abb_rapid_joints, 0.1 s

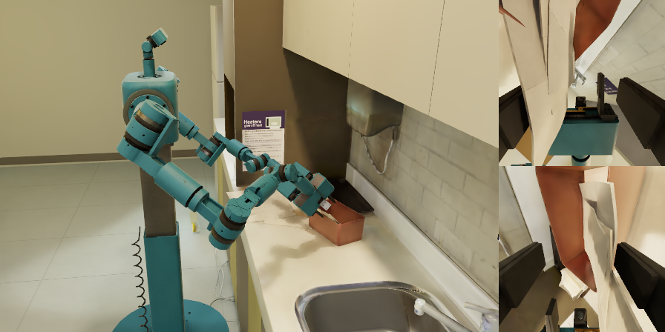R joints 146 -61 21 89 44 -47 -51, 636 -249 141, 58 45 -68, -68 -18 -71, 64. L joints 39 103 -14 -49 -35 6 -145, 606 -164 151, 49 -83 -26, 68 18 71, 64. Camera 125 -1769 884, 13 93 -34, 99 -14 0
T_ROB_R: MoveAbsJ [146.2,-60.7,21.2,89.5,44.3,-47.4,-51.3], vmax, fine, tool0;
T_ROB_R: g_MoveTo 63.8;
T_ROB_L: MoveAbsJ [38.9,103.1,-14.1,-48.9,-34.7,6.4,-145.3], vmax, fine, tool0;
T_ROB_L: g_MoveTo 64.2;

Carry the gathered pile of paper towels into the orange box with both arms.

T_ROB_R: MoveAbsJ [146.0,-59.1,22.1,91.9,44.5,-48.3,-50.8], vmax, fine, tool0;
T_ROB_R: g_MoveTo 64.4;
T_ROB_L: MoveAbsJ [40.2,102.0,-16.6,-52.4,-32.3,9.2,-145.3], vmax, fine, tool0;
T_ROB_L: g_MoveTo 64.5;
